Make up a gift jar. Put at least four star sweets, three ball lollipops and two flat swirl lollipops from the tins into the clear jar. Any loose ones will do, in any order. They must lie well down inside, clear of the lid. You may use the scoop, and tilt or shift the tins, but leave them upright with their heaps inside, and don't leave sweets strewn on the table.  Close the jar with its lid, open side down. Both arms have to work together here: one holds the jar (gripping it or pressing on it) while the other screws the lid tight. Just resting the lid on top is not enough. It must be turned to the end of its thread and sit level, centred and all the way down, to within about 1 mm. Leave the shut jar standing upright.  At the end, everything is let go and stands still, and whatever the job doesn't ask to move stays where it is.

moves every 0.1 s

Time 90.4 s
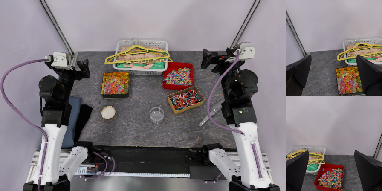C560 R564626374492479597599507509085 L425638376508487599599507493085

R499515499496499499500 L504515503495501500500
R498530497491499498500 L508529506490502501500
R497544497487498497500 L511543509486502501500
R498535495489498497500 L509539508487502501500
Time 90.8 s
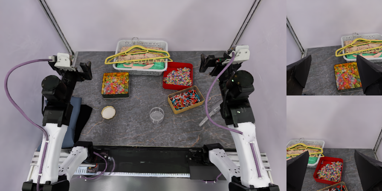C560 R564635375492488599599506509085 L427644377510494599599507490085

R498532493490498497500 L508543509486501502500
R497533493490498497500 L507543509486500502500
R496542493488497496500 L510547509485501502500
R497533494490498497500 L507538508488501502500
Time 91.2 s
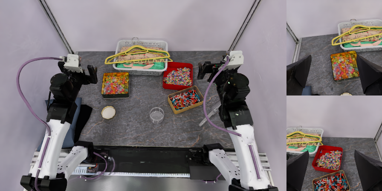C560 R564647374491500600599505509085 L430656380513507599599507487085

R496534494489497497500 L507539508487500502500
R496534494489497497500 L507540507487500502500
R495542493488496496500 L511545508485501502500
R496533494490497497500 L507537506488501501500
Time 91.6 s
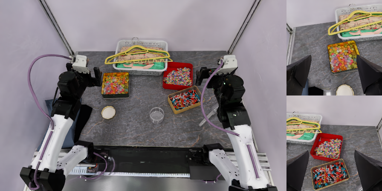C560 R563658373490513599599504510085 L433668382514521597598507484085

R495533493490497497500 L507539506487501501500
R495532493490496497500 L508540506487501501500
R494540493488496496500 L511544506486502501500
R495532494491497497500 L510534505489501500500
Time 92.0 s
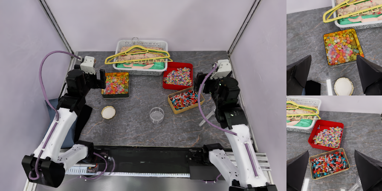C560 R563670371489525596599503511085 L436680385516535592598507481085

R495533494491497497500 L509536505488501500500
R495534495490497497500 L510537505488501500500
R495541495488497496500 L512543507486501501500
R495531495490497497500 L510536505489501501500
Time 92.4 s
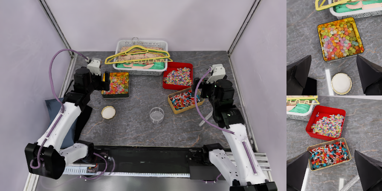C560 R562681369488536593599502512085 L439692387517547587597505478085

R495533496490497497500 L509537504488501501500
R496535496490497497500 L509536504488500500500
R496543495487496496500 L511541507486501500500
R496533496490496497500 L510534505489501500500
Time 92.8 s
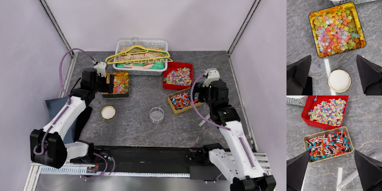C560 R561693368488548587599501514085 L441704388517559579597504476085

R495532496490496497500 L511532505489501500500
R494534496490496497500 L512529506490502499500
R494539495489496497500 L514533508489502499500
R495533496491497498500 L512526509491502499500
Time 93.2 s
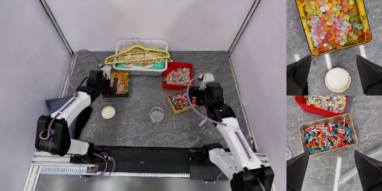C560 R560704367487559580599501515085 L442718388515571569597503475085

R496526497493497498500 L511508508497501498500
R495519499495497499500 L510492508502501497500
R495518501496497499500 L509486508504501497500
R495517501496497499500 L507487507504501497500
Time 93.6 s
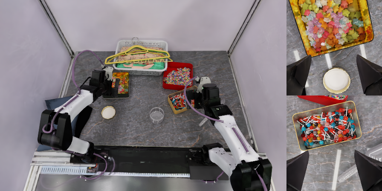C560 R560712365488566574599500516085 L443721388516573566597502475085

R495512502498497499500 L507487507503501498500
R494507503500497500500 L507488507503501498500
R494505504500497500500 L506489506503501498500
R495506504 L504495502
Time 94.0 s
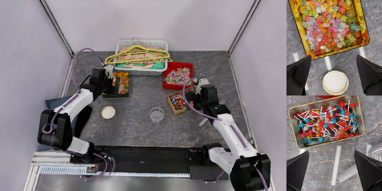C560 R560716364488569571599500517085 L445718390517571568597502474085

R495506504500497500500
R495506503500497500500
R495502504
R495500504
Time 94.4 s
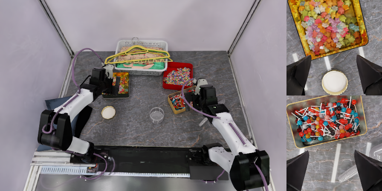C560 R560719364488571569598500517085 L445718390518571568597501474085

R495498504502498500500
R495497504503498500500
R496497504503498500500
R497497504503499500500
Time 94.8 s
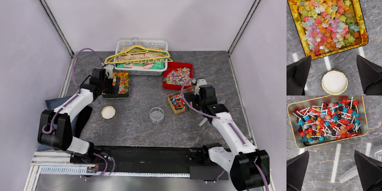C560 R559719364487571569598500518085 L445718390518571568597501474085

R498497504
R498498503
R499499502
hold
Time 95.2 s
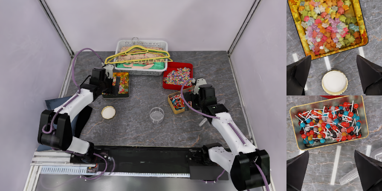C560 R558718365486570570598500519085 L445718390518571568597501474085

hold
hold
hold
R498503510 L502503510
R497505519 L504505519
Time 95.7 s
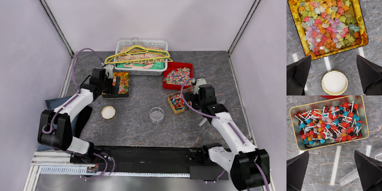C560 R558719366486570570598500519085 L445718390518571568597501474085

R495506525 L506506526
R496498522 L506504524
R495489525505500501500 L505500523
R495483526507500502500 L505497521
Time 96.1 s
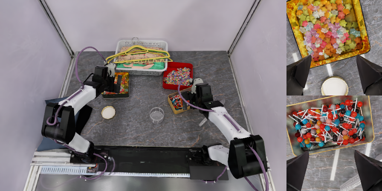C560 R558724369487574566598500519085 L446721395517572567597501474085

R495483527506500502500 L505497522
R496486524505500501500 L505499521
R497486522505500501500 L504500518
R497486521505500501500 L504499517
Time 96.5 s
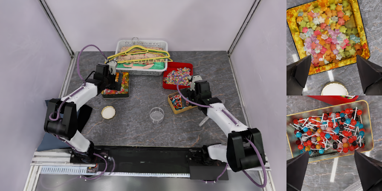C560 R557725374487573567598500520085 L447721399517572567597501474085

R497487520505500501500 L504498517
R497487520505500501500 L504498517
R498486518505501501500 L503499514
R498486515504501501500 L502499511
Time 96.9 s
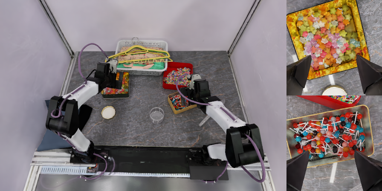C560 R556725376486573567598500520085 L448722401518572568597501474085

R498485513504501502500 L502498508
R498485512504500502500 L502498508
R499486510504500501500 L501498508
R499486510504501501500 L501499507
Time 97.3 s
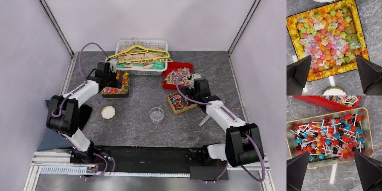C560 R556724377486572568598500520085 L448721403518571568597501474085

R499488509503501501500 L500500504
R500492506
R500497502
hold
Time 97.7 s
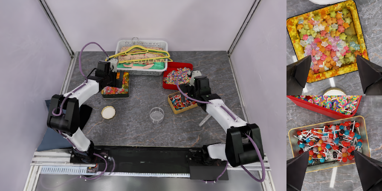C560 R556721379486569571598500520085 L449721403518571568597501474085

R500503498
R501503498
R501502498
R500502498
R500502498
R500502498
R500502498
R500502498
R497502499499494498460 L509499513504504499460
R495502499499488497460 L517499526509508498460
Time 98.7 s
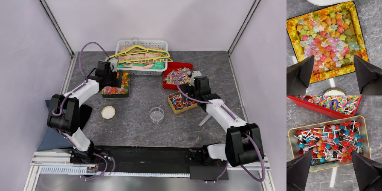C560 R555721379485570570598500521061 L449721405519570569596501473061

R494502500498485496460 L520498530511510498460
R491500501499480495469 L523503534512512498474
R490497503499478494473 L525504536513514498478
R493496503500480495486 L523502531512512498490
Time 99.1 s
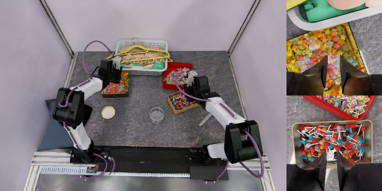C560 R553722379477572566593497536017 L455725414527564572593501464022

R492497502499478494500 L517511521507509499500
R492499501499476494500 L511519511503506500500
R490500501498473493500 L508526507500504501500
R489502501498472493500 L506532505498503502500
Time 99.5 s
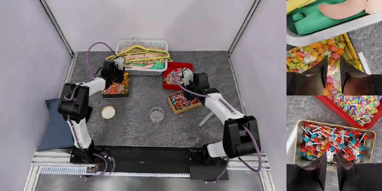C560 R550722381469575559584493554016 L457732418530563571592501460021

R492502499498478494500 L504524502498503502500
R493508499496479495500 L504511501
R493514498494480495500 L504499502
R494512499494483496500 L504494502503502500500
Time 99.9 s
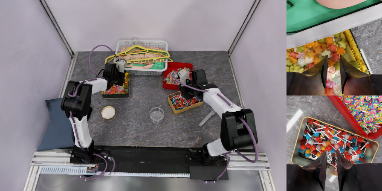C560 R548725382463579549573491568016 L457737418530565569591501459021

R497514498494488497500 L504495502
R498511497495492499500 L503496500
R499509498496495500500 L503497500
R499509499496496500500 L503497500
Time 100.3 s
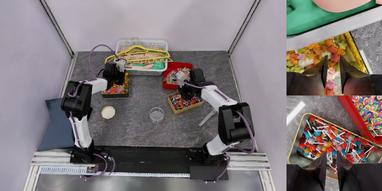C560 R548729381462582543568493573016 L458737419531565570591501459021

R500508499497497500500 L503498499
R500507500497497500500 L502498499
R499507500497497500500
R499505501498497501500
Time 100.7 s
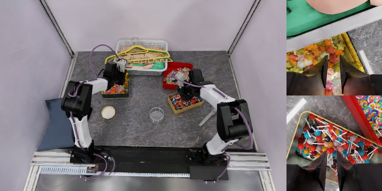C560 R548732381463584540568495573016 L458737419531564570591502458021

R499502500498498501500
hold
R500498500
hold
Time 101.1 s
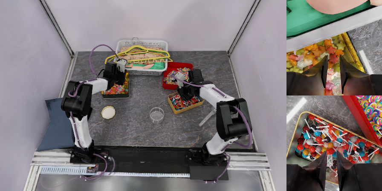C560 R548733381463584539568496574016 L458737419531564570591502458021

hold
hold
hold
hold
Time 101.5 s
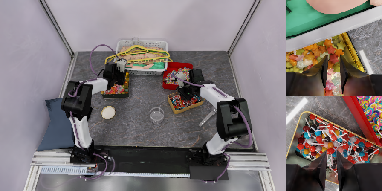C560 R548732381462584538567497574016 L458737419531564570591502458021

hold
hold
hold
hold
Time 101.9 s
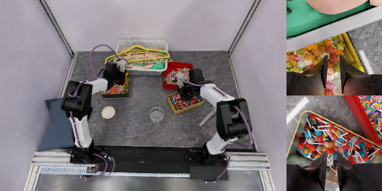C560 R548732381461584538566497575016 L458737419531564570591502458021

R500504501499500500500 L499504499499500500500
R500508501498500499500 L499509498498500500500
R500509501 L499510498
R500509501498500499500 L499513498497500500500
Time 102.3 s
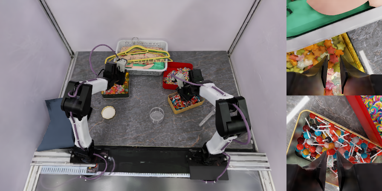C560 R548735381462585535566499575016 L458736419532564570591502458021

R500507501498500499500 L499515498496500501500
R500506502 L499516498496500501500
R500507502498500499500 L499519498495500501500
R500508501 L499522498495500501500
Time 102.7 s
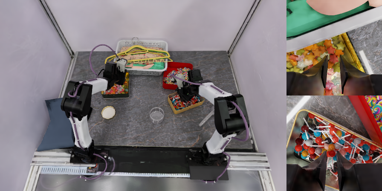C560 R548737381462586533566500575016 L458736419532564570591502458021

R500506501 L499522498495500501500
R501504500 L499522498495500501500
L499521498495500501500
L499519498496500501500
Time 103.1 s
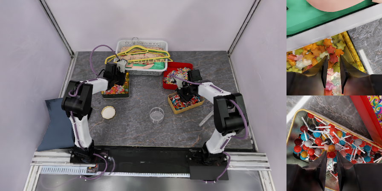C560 R548738381462587532566501575016 L458739418531565569591501458021

L499516499496500501500
L499508500
hold
hold
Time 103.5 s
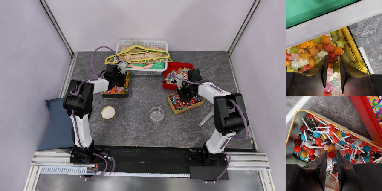C560 R548738381462587533566501575016 L458742418531567567590501457021

hold
hold
R501501499
R501502498
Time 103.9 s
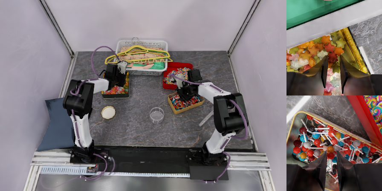C560 R548738382462586534566500575016 L458742418531568567590501457021

R501502497
R501502497
R501501498498500500491 L501500501501500500486
R501500499499500500491 L501500501501500500486
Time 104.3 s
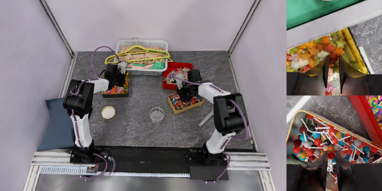C560 R548738381462586533566500575013 L458742418531568567590501457016

R501500499499500500494 L500500501501500500490
L499499499500499500493
L499499499500499500493
L500499499500500500493
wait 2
R500494499501500500490 L499493499501500500490
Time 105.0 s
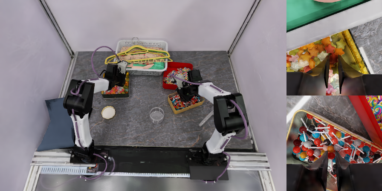C560 R548738381462586533566500575012 L458742418531567567590501457015

R500487500503500500490 L500487499503500499490
R500481499505500501490 L499481499504500499490
R500475499507500501490 L500474499505500498490
R499477501507501501490 L499475499505500499490
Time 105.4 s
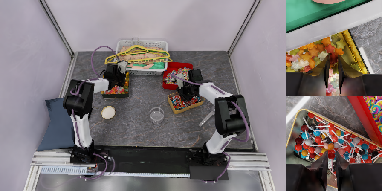C560 R548735381462585535566499575012 L459741418531567568590501457015

R499483501506500501490 L500477498505500499490
R499493499503500500490 L500483497503500499490
R499497498 L499489497
R499497498 L498490497
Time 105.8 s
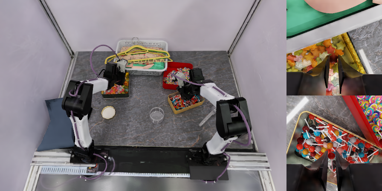C560 R548733382461584537566497575012 L459738419532565569590501457015

R499497498 L499490497
R499497499 L499491497
R499496500 L500492498
R498496502 L500496498
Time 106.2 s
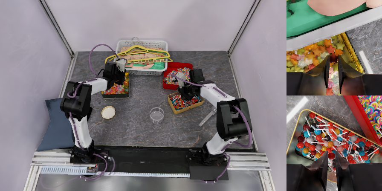C560 R548732381462584538566496575012 L459735418532563570590502457015

R498498501 L500502498
L500504498
L499504498
R499499502 L500504499
R499499502 L500504499
R499499502 L500503499
R499499502 L500503499
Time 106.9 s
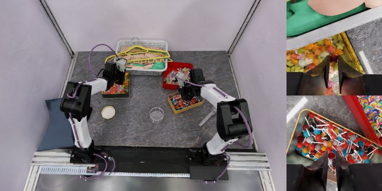C560 R548732381462584538566496575012 L458735418532563570590502457015

L500503499
L500502499
L500502500
hold
R499483500504500501490
R499466499508500502490
R491453494511502504490
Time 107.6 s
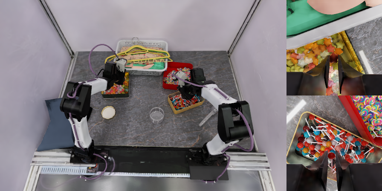C560 R548727382461581543567492574012 L458735418532564570590501457015

R483449487511503505490
R471468479505506505490
R465491472498508505490
R466509471492511504490
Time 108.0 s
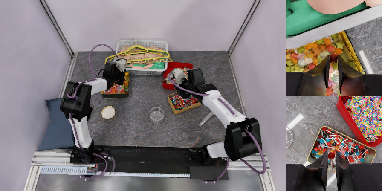C560 R538714377457574552567488573012 L458735418532564570590501457015

R467513474492513504490
R467506479495515505490
R467502482497515506490
R466500483498516506490
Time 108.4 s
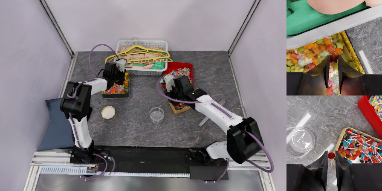C560 R526716368458576550573495569012 L458735418532564570590501457015

R465499484498516507490
R466501484498516506490
R466506484497516505490
R466511486497517504490
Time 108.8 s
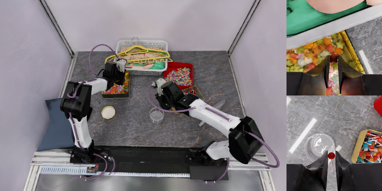C560 R514716361458574552578501562012 L458735418532564570590501457015

R472513491497515503490
R482522498496513500490
R492527506497511498490
R496522509499508498490
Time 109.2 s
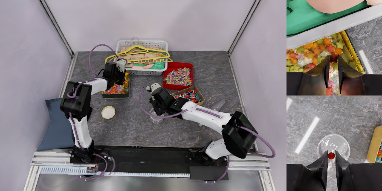C560 R508722357462577552583504555012 L458736418532564570590501457015

R499525509498506497490
R501525507498504497490
R501528505498503496490
R503525503498503496490
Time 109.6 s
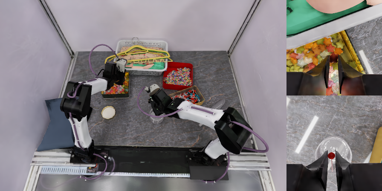C560 R507727358464578551584503554012 L458736418532564570590501457015

R503522503498503496490
R503519504499503497490
R503519505499503497490
R504520504498503496490
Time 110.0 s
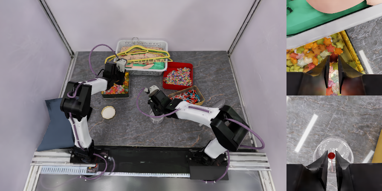C560 R507730359465579550584503554012 L458736418532564570590501457015

R504520503498503496490
R504519503498502496490
R503519503499502496490
R504516503499502497490
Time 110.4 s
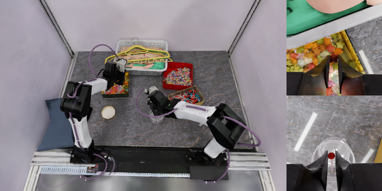C560 R506733359467580549585502553012 L458736418532564570590501457015

R504514502499502497490
R505511502499502497490
R505510502499502497490
R505510502499502497490
R505510502499502497490
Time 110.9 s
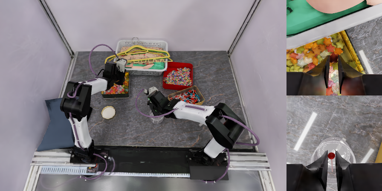C560 R506735359467581549585502553012 L458736418532564570590501457015

R504509501500502497490
R503506501
R502503501
hold
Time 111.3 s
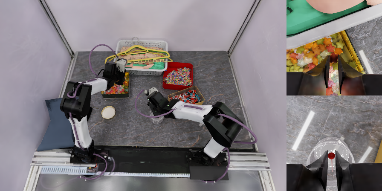C560 R507736359470581550585500552012 L458736418532564570590501457015

hold
hold
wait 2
R500500499499500500514 L500485500503500499490
L500469499506500499490
